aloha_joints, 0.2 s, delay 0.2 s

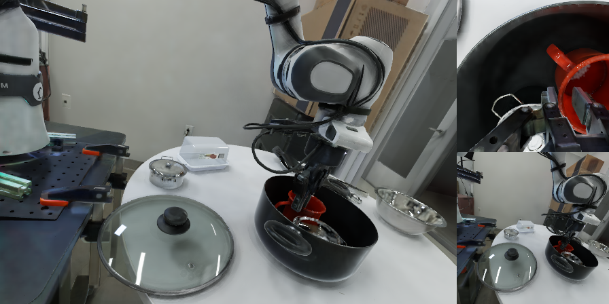R joints -15 35 2 -111 -4 145 51, 608 -129 87, -1 1 -100, 86 51 0, 20. Camera 274 -510 335, 31 88 -35, 94 -22 27
[-0.254, 0.608, 0.043, -1.929, -0.069, 2.534, 0.884, 0.24]

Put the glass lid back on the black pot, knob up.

[-0.283, 0.413, 0.046, -2.091, -0.057, 2.502, 0.845, 0.78]
